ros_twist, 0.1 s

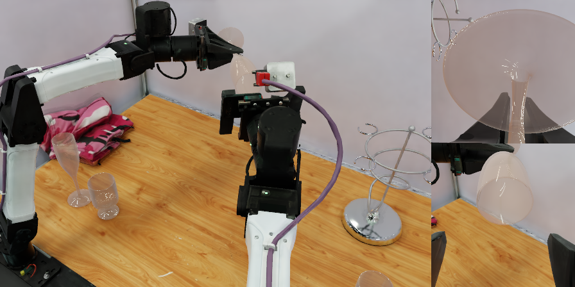R 325 -108 423, 74 63 23, 65 -76 -1, 80. L 485 18 421, 65 -76 -2, 2 -1 100, 10. Camera -237 -397 820, 66 43 -62, 55 -84 0

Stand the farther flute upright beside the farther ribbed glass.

right_twist: {linear: {x: 0.083, y: 0.050, z: 0.007}, angular: {x: 0.04, y: -0.07, z: 0.01}}
right_gripper: {position: 0.080}
left_twist: {linear: {x: 0.000, y: 0.000, z: 0.000}, angular: {x: 0.00, y: 0.00, z: 0.00}}
left_gripper: {position: 0.000}
